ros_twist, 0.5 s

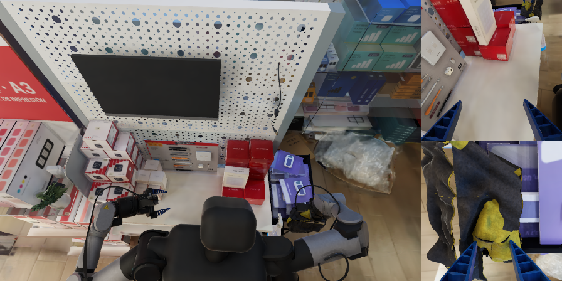R 290 -543 27, 5 -9 -99, 100 -2 6, 41. L 250 244 248, 37 -79 -49, -93 -31 -22, 76. Camera -82 10 1336, 53 3 -85, 6 -100 0

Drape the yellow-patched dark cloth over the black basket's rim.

right_twist: {linear: {x: 0.000, y: 0.000, z: -0.002}, angular: {x: -0.01, y: 0.01, z: 0.00}}
right_gripper: {position: 0.063}
left_twist: {linear: {x: 0.000, y: 0.000, z: 0.000}, angular: {x: 0.00, y: 0.00, z: 0.00}}
left_gripper: {position: 0.077}
